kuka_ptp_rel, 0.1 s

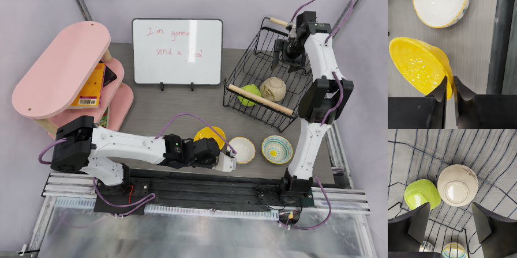R joints -2 127 128 -65 -5 3, 498 -303 169, 42 8 -90, -3 -99 -10, 70. L joints -79 81 46 -18 -14 25, 118 -7 101, 35 -54 -77, -90 4 -43, 6. Camera -187 28 887, 46 2 -89, 6 -100 0

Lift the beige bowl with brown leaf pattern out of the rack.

R: PTP_REL {A1 0.00, A2 0.23, A3 -0.39, A4 0.57, A5 0.31, A6 -0.18}
R: GRIP(70.1)
L: PTP_REL {A1 -0.38, A2 1.05, A3 0.81, A4 -0.92, A5 -0.52, A6 -0.16}
L: GRIP(0.0)
